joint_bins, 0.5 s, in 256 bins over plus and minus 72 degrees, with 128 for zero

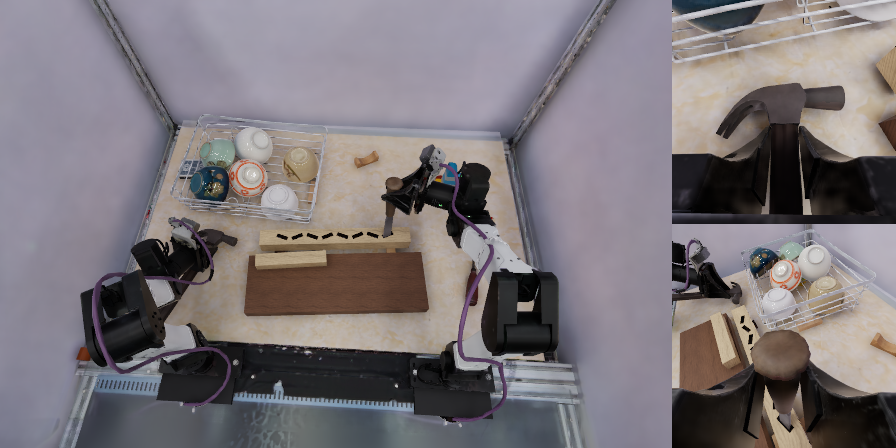R joints 3 91 54 25 -67 -2, 386 -135 231, 35 94 -7, 92 -35 -17, 31. L joints 29 83 14 34 45 22, 299 348 37, 84 -33 -42, -34 -94 6, 27. Camera -98 -30 987, 46 2 -89, 5 -100 0

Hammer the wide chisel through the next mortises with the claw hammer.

127 124 118 144 127 131 0 97 91 142 94 105 132 0
